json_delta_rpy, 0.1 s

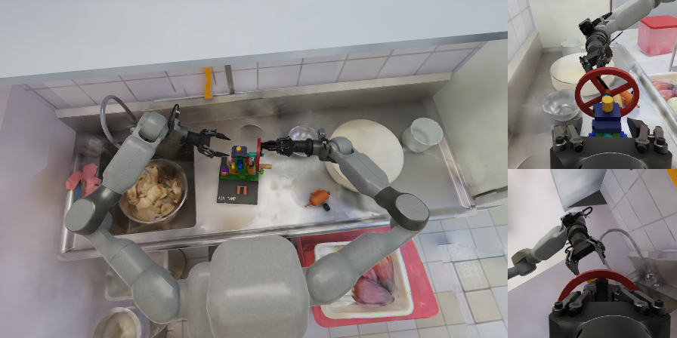R 512 -110 332, 13 99 1, 87 -11 -48, 19. L 514 32 344, -10 -86 -51, -99 13 -2, 68. Camera 75 -44 1285, 34 -2 -94, -10 -100 -2

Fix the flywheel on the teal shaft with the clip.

{"right": {"position": {"x": -0.3, "y": 0.7, "z": -0.4}, "grip": 0.00}, "left": {"grip": 0.77}}
